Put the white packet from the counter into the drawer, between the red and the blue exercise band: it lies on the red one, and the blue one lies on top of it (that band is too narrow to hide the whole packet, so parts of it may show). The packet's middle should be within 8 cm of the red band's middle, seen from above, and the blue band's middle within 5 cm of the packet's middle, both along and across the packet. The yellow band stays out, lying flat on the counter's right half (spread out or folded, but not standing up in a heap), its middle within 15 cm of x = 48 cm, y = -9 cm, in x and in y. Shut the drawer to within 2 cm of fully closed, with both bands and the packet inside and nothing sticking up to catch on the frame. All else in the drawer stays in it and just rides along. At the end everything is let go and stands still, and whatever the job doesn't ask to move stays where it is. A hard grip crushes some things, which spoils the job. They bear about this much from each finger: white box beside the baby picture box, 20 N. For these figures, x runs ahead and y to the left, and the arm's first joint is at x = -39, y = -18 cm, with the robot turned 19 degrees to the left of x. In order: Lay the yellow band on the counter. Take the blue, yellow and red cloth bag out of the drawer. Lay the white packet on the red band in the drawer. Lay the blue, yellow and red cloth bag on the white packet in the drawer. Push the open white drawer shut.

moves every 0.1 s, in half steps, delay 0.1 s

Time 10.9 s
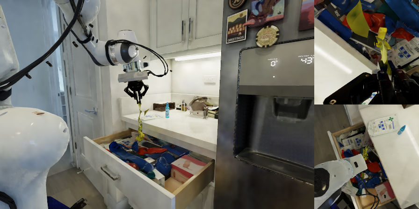C510 R476531455511595530401511503009e433448323

R504330529501516496492
R503362523501512496492
R511360533500514498492
R522360542498514498492
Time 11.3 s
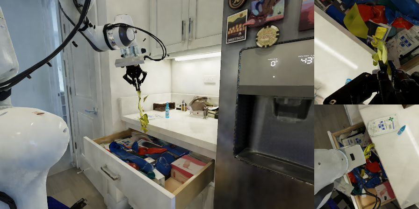C510 R475514459515594530401513509009e433448325

R544378559498512498492
R560402573500508498492
R574428580
R565450559
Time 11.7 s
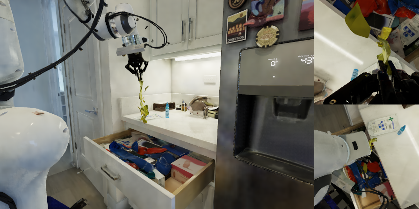C510 R480502467517594529402514514009e434449332

R569456558
R571454559
R578448564
R564448551
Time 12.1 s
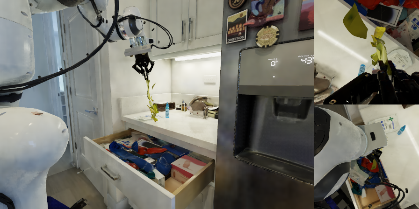C510 R488502476519594528403515517009e438453343

R561450550502494502492
R553452547501494504492
R550450544501492504492
R547450539501492504492
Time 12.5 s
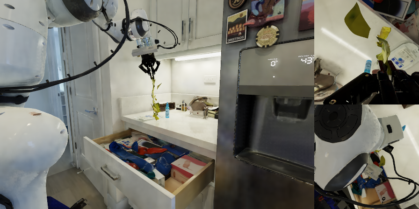C510 R496502482520594527403515517009e442457352

R542452534503494503492
R534452524503494503492
R529454519503494503492
R526452512503492505492
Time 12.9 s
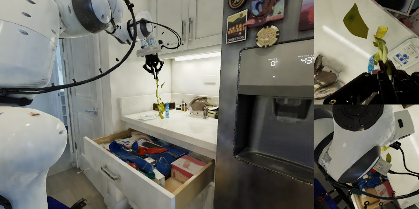C510 R500501487520594527403516517009e445461359

R525452510503492505492
R525452510503492505492
R525454510503494505492
R523454507503494503492
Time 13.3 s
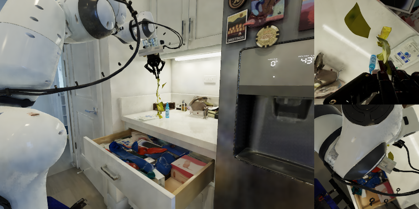C510 R502501490520594527403515517009e446464362

R520456504503494503492
R515456499503492503492
R513456495503492505492
R512456490503494505492
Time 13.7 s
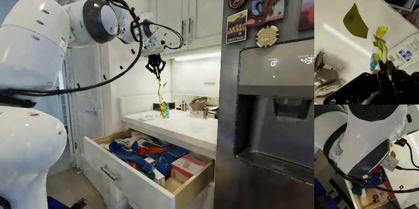C510 R503501491520594527403516517009e447466364

R510456490503494505492
R510456490503494503492
R510460492503494503492
R505470495
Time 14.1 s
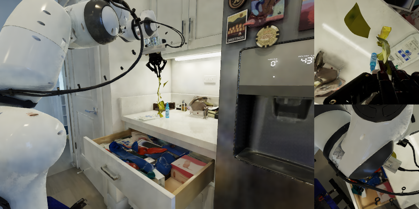C510 R504497490518594528402514515009e448466364

R502484498
R500496502
R497504503
R497506503
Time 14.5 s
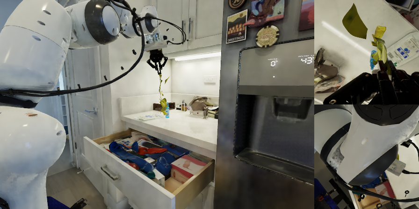C510 R505495490517594528402514514009e449467364

R498504502
hold
R498498502
hold
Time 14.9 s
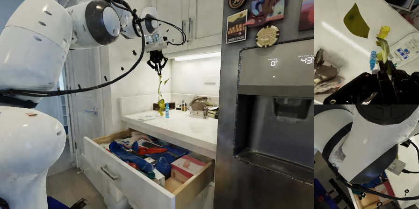C510 R505496490517594528402513514009e449467365

hold
hold
hold
hold
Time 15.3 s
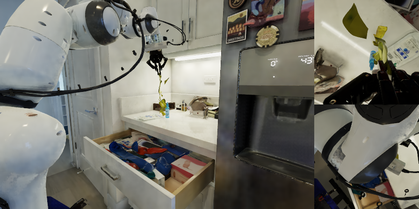C510 R504495490517594528402513514009e449467365

hold
hold
hold
hold
